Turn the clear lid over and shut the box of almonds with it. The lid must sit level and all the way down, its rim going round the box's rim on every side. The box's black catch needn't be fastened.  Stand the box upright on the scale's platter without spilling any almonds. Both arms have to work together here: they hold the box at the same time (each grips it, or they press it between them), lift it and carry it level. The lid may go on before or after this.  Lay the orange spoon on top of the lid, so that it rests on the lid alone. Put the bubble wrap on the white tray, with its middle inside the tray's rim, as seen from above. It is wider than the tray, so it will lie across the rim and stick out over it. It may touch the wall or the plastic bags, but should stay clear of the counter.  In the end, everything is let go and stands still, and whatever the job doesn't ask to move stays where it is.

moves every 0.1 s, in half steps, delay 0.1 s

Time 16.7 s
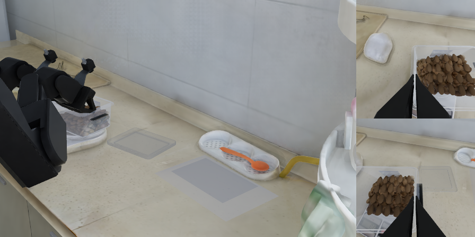C524 R440633567544569558579501439003e435614469 L410633590545568558579500439003e319623544

R502508495 L502510495
R502506495 L502510495
R505504496 L502508495
R505504496 L502508495
R503504497 L501506497
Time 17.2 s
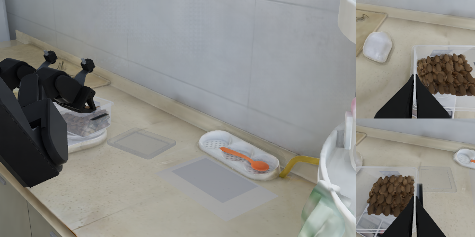C524 R441633567544569558579500439003e435614469 L410634590544569558580499439003e319623543

R503504497 L499506498
R501504497 L499504498
R503504497 L499504498
R501504497 L499504498
R501504497 L499504498
R501504497 L499504498
R501504497 L499504498
R501504497 L499504498
R501504497 L499504498
R501504497500500500525 L499504498501500502528
R501504497500500500525 L499504498501500502528
R499498503501500502517 L501502497500500500519
R500500500500500500500 L500500500
R500500500
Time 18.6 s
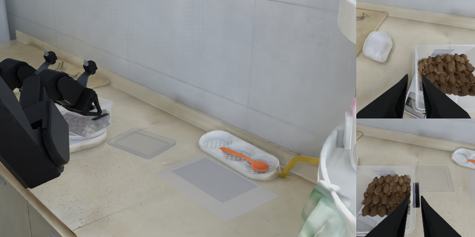C524 R443634566545569556579499438025e436613467 L410634591544569558580499440029e319623543

hold
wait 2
R501468502507500497500 L501466502508500494500
R502436505516502491500 L502432505515500489500
R502420510519500489500 L505406506526506489500
R495410518523498492500 L510392507535510489500
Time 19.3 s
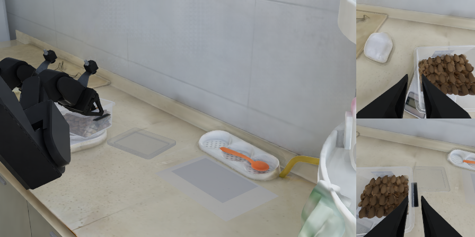C524 R445632564549567556577496437027e437613466 L410630590546566560579501439029e318623544

R497418517519496494500 L510412507540516495500
R502426514515496495500 L509432505540520502500
R513438505513496499500 L505448502539520509500
R518446501509496500500 L504454500537522510500
R535454489502498505500 L504460498533520509500
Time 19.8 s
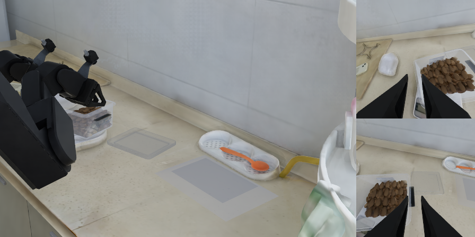C524 R447626562550565558578496437027e441611464 L412621589553552567567524429029e315620550

R553456481500498509500 L501462502530516508500
R558454478501498508500 L504462498526514504500
R561466484501500506500 L504460498528514503500
R556478493501498508500 L504460498528516505500
R557486496500498509500 L502464499527516506500
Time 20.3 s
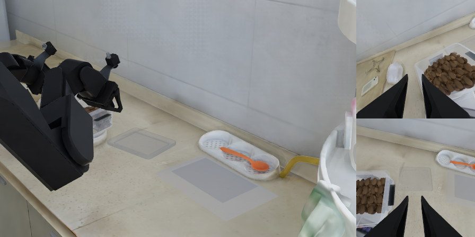C524 R460627554542575551579497439027e450608457 L413619588557544569554544428029e311616556

R563502503499502507500 L503462501527514506500
R562516512498502505500 L504460498527516506500
R552522518496502506500 L507458497526516504500
R555524519496502506500 L507454501528516503500e492482526
R558526522499502507500 L508454499528516503500
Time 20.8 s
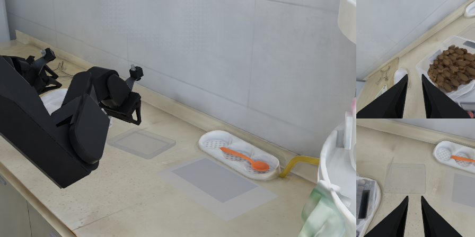C524 R473638552536582545580498440027e454605455 L413618587562539569538561431029e307612561

R555528521499504507500 L507454501527514501500
R533506520 L505458502519510498500
R524500524503502503500 L507458501517508499500
R519496533503498503500 L509456500519510498500
R525500531502500504500 L510452502521512497500
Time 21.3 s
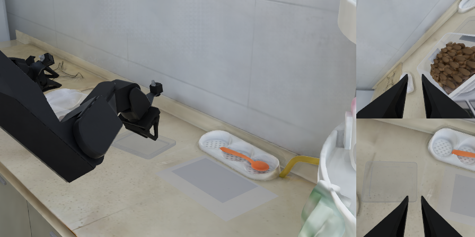C524 R482647551534586539579497438027e456603456 L413618586565535568530570435029e306610563

R516494537506500504500 L509452505520510495500
R508490538508498503500 L511452504515508495500
R503486536508498503500 L510454502513506494500
R503480536508498503500 L511452504515506493500
R497474538510498502500 L509454505512504492500
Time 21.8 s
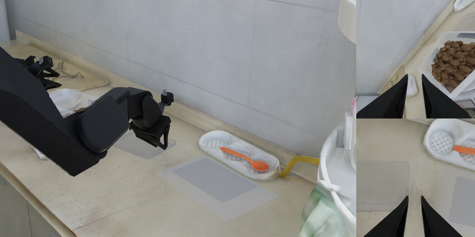C524 R488653550531588535579497438027e457601458 L414617586567533567524575439029e305608566

R492468541509498500500 L512452501522512499500
R487466541511498500500 L514448498533520505500
R486466543511498500500 L513444499538524507500
R486466541511496500500 L512444497538524507500
R487466541511496500500 L512450497524516500500
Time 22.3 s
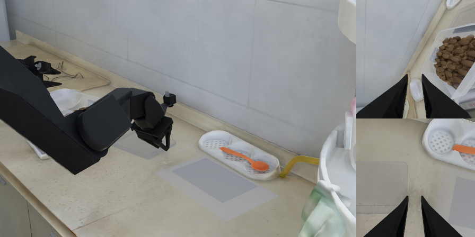C524 R488653551531588535578497438027e457601459 L415615585573527563507588454029e304604571

R492472530509498500500 L509454500512508492500
R496484515 L511458500507504490500
R495492509 L509460500507502492500
R494494507 L509460500507502492500
R494494507 L510458498507504490500
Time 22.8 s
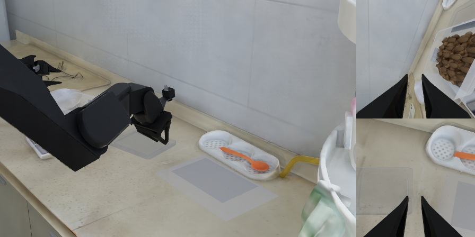C524 R488651554531587538579499438027e457600461 L415613584575525561506590456029e303601573

R497494503 L506468499506502493500
R499496503 L501484502
L501492502
L501494502
L501496502
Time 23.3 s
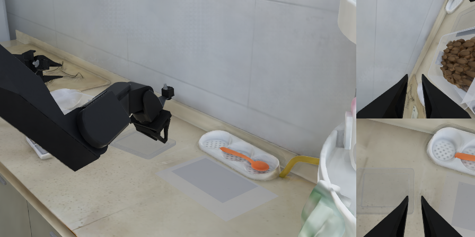C524 R487650555530587538579500438027e457600461 L416609584576522561508590458029e304601574

hold
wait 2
R501512508
R504524514
R506530513
R512536497494504501500
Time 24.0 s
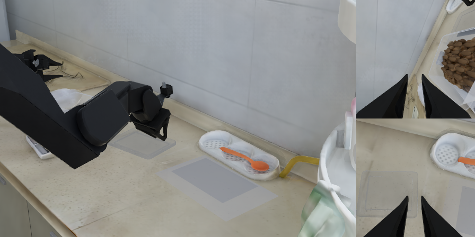C524 R487650558530586541580501440027e456600463 L416609584576521561508591458029e304601574

R514534492494504501500
R512530492
R508524494
R508522494
R507526492
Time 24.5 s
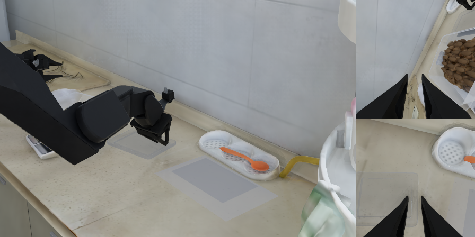C524 R488654559530586540579500439027e455600466 L416609584576521561508591458029e304601574

R507528492
R507524490
R507516490
R507512490
R505510491
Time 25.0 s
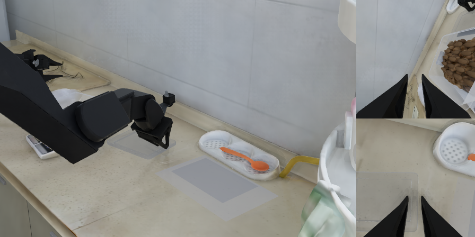C524 R488657560530586540579500439027e455600467 L416609584576521561508591458029e304601574

R505512491
R505512491
R504510494
R503504497
hold
hold
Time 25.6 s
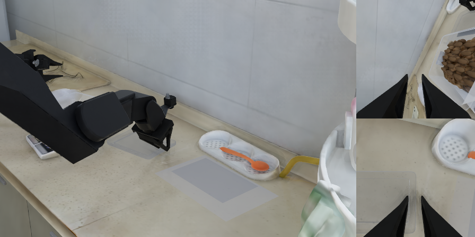C524 R489658559531587539579500439027e455600467 L416609584576521561508591458029e304601574

hold
R500500500500500500494
R500500500500500500494
R500500500500500500488
R500500500500500500488
R500500500500500500490
R500500500500500500493
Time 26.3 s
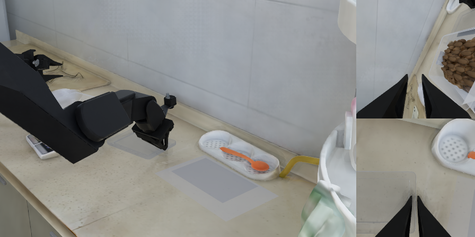C524 R489658559531587539579500438009e455600467 L416609584576521561508591458029e304601574

R500500500500500500495
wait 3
R500500500500500500504
hold
R509488490
R515474480
R522458471
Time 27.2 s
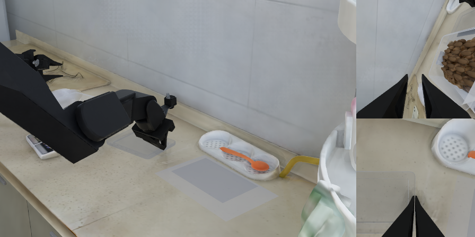C524 R489657558529588538579500439001e456599465 L416609584576521561508591458029e304601574

R530448465503502497500
R529438461505508496500
R518432461505512498500
R510442474505506498500
R508450474503506497500 L522502481505502502500
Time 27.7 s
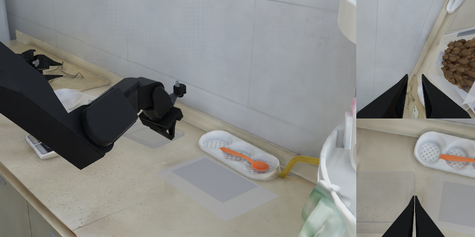C524 R495645550532588536574501433001e460598458 L416609584576521561508591458029e305601574

R509452465501510497500 L547504464512502503500
R512444464502510495500 L565506449512504501500
R514444463502510495500 L570514445509504500500
R510446469503510497500 L564516452511502504500
R509444472503510497500 L564516452511500504500
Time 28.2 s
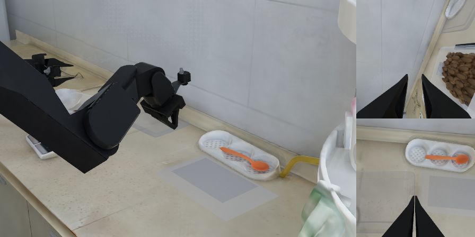C524 R497634543535588532567500426001e463597453 L427608576577514562506595471029e316607572

R504448480503506497500 L565512449512502503500
R502448490502504495500 L567516448511504504500
R502446495504506494500 L564514452512502503500
R494448507504502494500 L564514452512502503500
R487454515 L567516448511502506500
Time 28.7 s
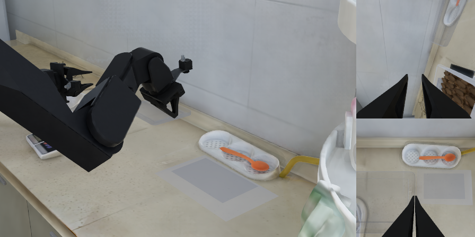C524 R497625539537588530562501421001e465595452 L442609565577507563504599484029e333613567

R485456520502500495500e519470518 L560514453511502506500
R482468519e520470515 L542510466508502503500
R477474521500494496500 L532512475505500502500e533510476
R477480517 L531512475506500504500e531510475
R478478519 L535510471503500503500
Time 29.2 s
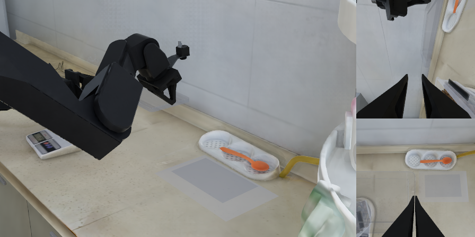C524 R495618542538588529560501420001e468589456 L453611557578503563501600494029e345615562

R478476523501494497500e514472518 L529504476504502500500
R480480520501494497500e517468514 L522506481
R488482512499496494500 L519508483502500504500
R491488504 L519504483503500501500
R489492505 L520500482
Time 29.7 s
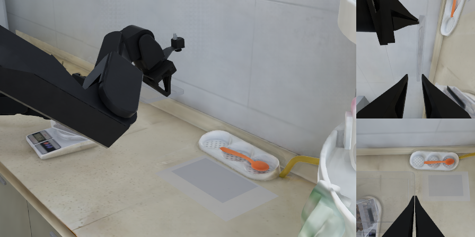C524 R492614546538588530560501420001e470585460 L458611553578501563500600498029e350616560

R488488508e516472506 L518504486501500502500
R489484509e518464507 L517504484503502501500
R492486506498494495500 L512502488
R502494495 L507504490
R500504491 L506502493
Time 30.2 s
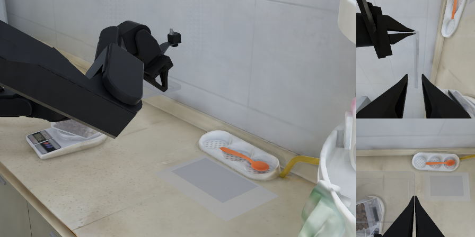C524 R490612549538587531561501421001e472581461 L460611552578500563500600500029e353616559

R500502491 L505502491
R500502491 L505502491
R500502491 L505502491
R499500494 L504500494
hold
hold
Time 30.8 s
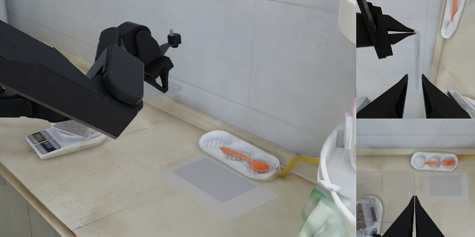C524 R491612548539587530561500421001e472581461 L460611551578500562500600500029e353616558

hold
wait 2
L510502507
L517504514
L520504520
L511502515
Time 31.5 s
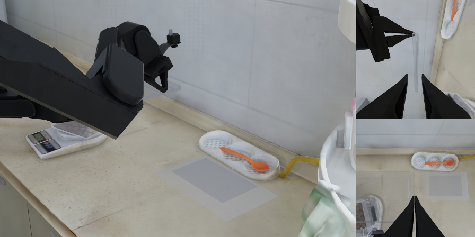C524 R490612548539587530561500421001e472581461 L462612552579500562500600501029e354616558

L508502514
L508502514
L513500518
L513500518
L513502518
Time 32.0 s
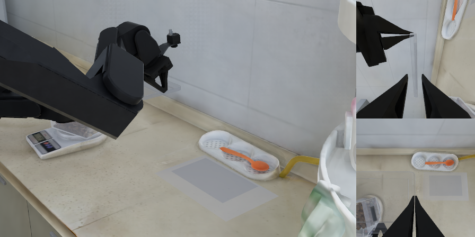C524 R490612548539587530561500421001e472581461 L465613554579499562500600502029e356615559

L507502515
L503502512
L500500511
L500498509
L500498509
L500498509
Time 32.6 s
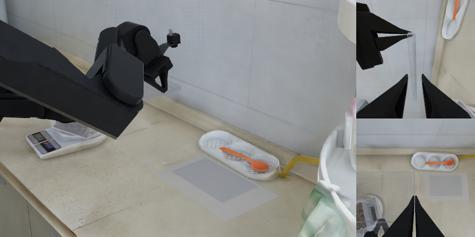C524 R490612548539587530561500421001e472581461 L466613555579500562500600501029e357614559

L501496506
hold
hold
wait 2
L500500500500500500494
L500500500500500500494
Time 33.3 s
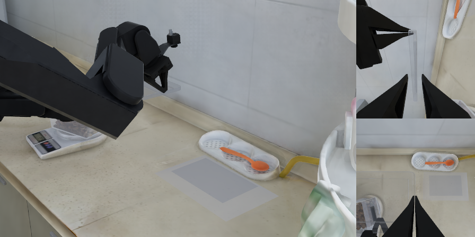C524 R490612548539587530561500421001e472581461 L466613556578500562500600500027e357614559

L500500500500500500488
L500500500500500500488
L500500500500500500489
L500500500500500500493
L500500500500500500494
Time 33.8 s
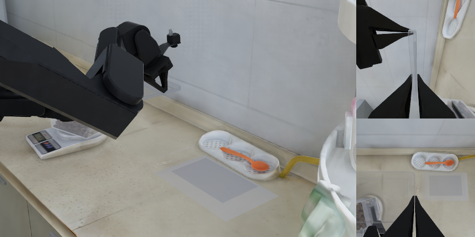C524 R490612548539587530561500421001e472581461 L466613556578500562500600500011e357614559

L500500500500500500495
L500500500500500500495
L500500500500500500504
hold
hold
hold
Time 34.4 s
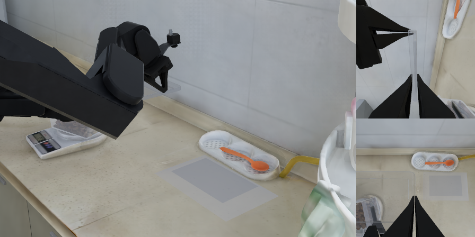C524 R490612548539587530561500421001e472581461 L466613556578500562500600500010e357614559

R501500502500500500525
R501500502500500500525
R500502500501500502517
hold
hold
hold
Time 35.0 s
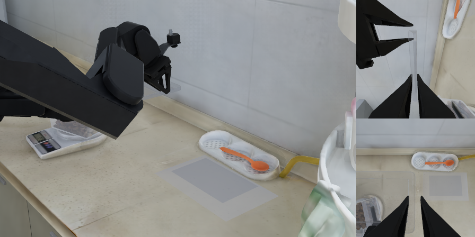C524 R490612548539587530561500421024e473579461 L466613556578500562500600500010e357614559

hold
R497472499
R496442495
R503434497
R509446496504498494500e528442494
R511476486e527448486 L495496502486500489500
R520484480498496495500 L491492504474502476500
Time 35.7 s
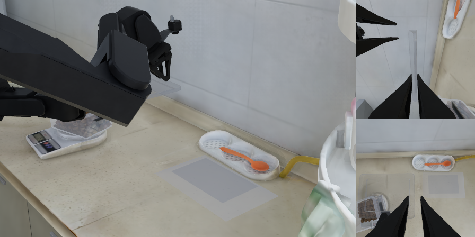C524 R491603546537587531561502421024e476573459 L466612556578499562502600499010e357615559

R537488470 L485498505473502479500
R546498460 L481514497474502485500
R552496455e519472450 L483510497478502486500
R554504454503508503500e516478451 L483502497477502484500
R557504457504508498500 L481502497477504482500
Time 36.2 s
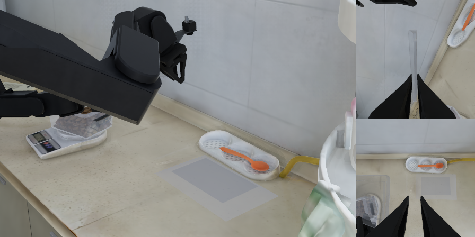C524 R501602538538587531561502421024e480569450 L465610559579498561520596479010e353617556

R549504467507508501500 L480502496479502483500
R547518472517518508500 L478502499475502483500
R547540477523528512500 L477500497470504476500
R539550485524532514500 L471496500471502474500
R530546493524532514500 L469500499469502474500
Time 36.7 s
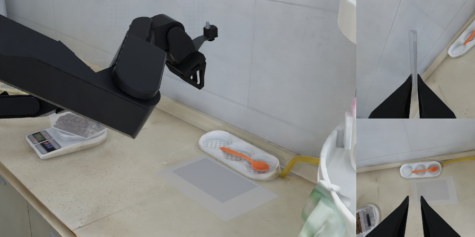C524 R513604532542583538550514415024e479573442 L461608561580495560537583458011e349619553

R517542508526530515500 L468498501469502474500
R507542516527528516500 L468496501469502474500
R508546514525528517500 L468496501469502474500
R511546510526530515500 L467496499468502473500
R511546510526530515500 L465498500470500472500
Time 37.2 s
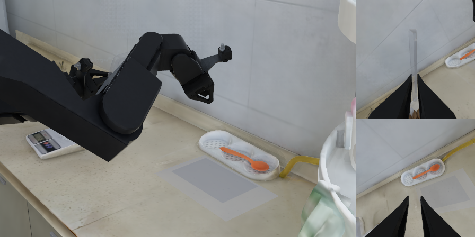C524 R519612533547575546523540411024e470588444 L454606563580491560554554436011e342623547

R507550510525528517500 L463498501471500474500
R508548512527530516500 L464500503469500474500
R509548511527530516500 L462496504471500474500
R506552513527528516500 L464496503470500472500
R507554510525528517500 L461496502470498472500e471512456
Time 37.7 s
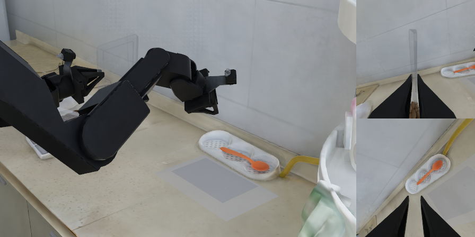C524 R523620535554567551497562421024e459601450 L447605566577487562563520425011e337625541

R506554508526530519500 L462498504471498474500e472512451
R507554510527530516500 L462500504468498473500
R505554511527528516500 L460500505471498474500
R502558510526528519500 L462498504471498474500
R504558509525528517500 L462500504471498474500
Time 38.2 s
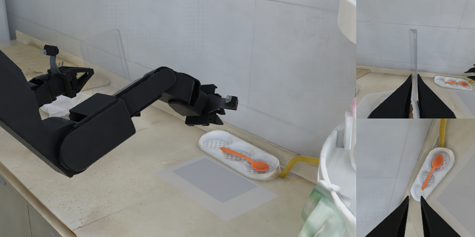C524 R528628536561560552474577442024e448609459 L439604568573486567565484426011e332627532

R503558512525528517500 L462500504470498472500
R505570515525526517500 L462504504471496474500
R508578518523524518500 L462506504471496474500
R510584522512514517500 L466506502469496474500
R513572529503504512500 L464506503469496474500
